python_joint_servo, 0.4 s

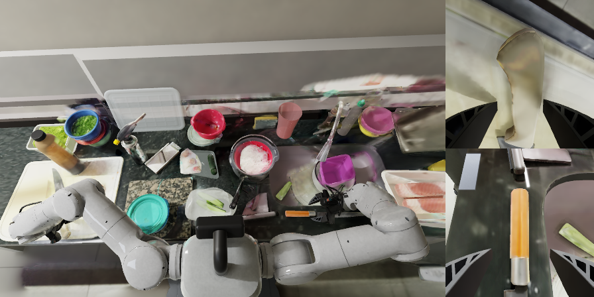R joints -101 30 45 -95 49 -41 49, 232 -423 50, 2 58 -82, 100 -2 1, 63. L joints 156 44 -30 -71 11 -1 52, 215 726 22, 30 15 -94, -45 89 0, 61. Camera -86 -5 1136, 52 -1 -85, -2 -100 0
right.servo_j([-1.768, 0.529, 0.785, -1.653, 0.864, -0.722, 0.857])
right.gripper.move(0.063)
left.servo_j([2.727, 0.761, -0.518, -1.240, 0.200, -0.010, 0.908])
left.gripper.move(0.061)

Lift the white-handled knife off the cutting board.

right.gripper.move(0.065)
left.servo_j([2.733, 0.752, -0.529, -1.231, 0.193, -0.012, 0.903])
left.gripper.move(0.020)
